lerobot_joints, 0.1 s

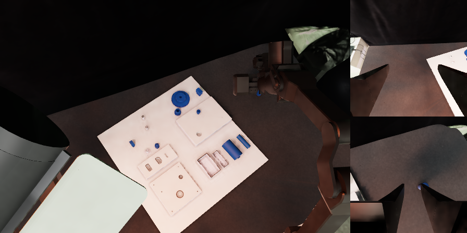R joints -18 113 80 -26 0 1, 462 -401 78, 50 -17 -85, -32 -95 0, 28. L joints -1 71 73 -44 0 1, 354 242 279, 74 -2 -67, -4 -100 -1, 86. Camera 151 -6 778, 39 -14 -91, -36 -93 -1
{"right_j1.pos": -17.8, "right_j2.pos": 112.7, "right_j3.pos": 80.3, "right_j4.pos": -25.9, "right_j5.pos": 0.4, "right_j6.pos": 0.6, "right_grip.pos": 33, "left_j1.pos": -1.3, "left_j2.pos": 70.8, "left_j3.pos": 73.2, "left_j4.pos": -44.3, "left_j5.pos": 0.1, "left_j6.pos": 1.0, "left_grip.pos": 100}

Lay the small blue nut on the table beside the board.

{"right_j1.pos": -4.6, "right_j2.pos": 110.7, "right_j3.pos": 74.4, "right_j4.pos": -22.0, "right_j5.pos": 0.3, "right_j6.pos": 0.5, "right_grip.pos": 34, "left_j1.pos": -1.3, "left_j2.pos": 70.8, "left_j3.pos": 73.2, "left_j4.pos": -44.3, "left_j5.pos": 0.1, "left_j6.pos": 1.0, "left_grip.pos": 100}
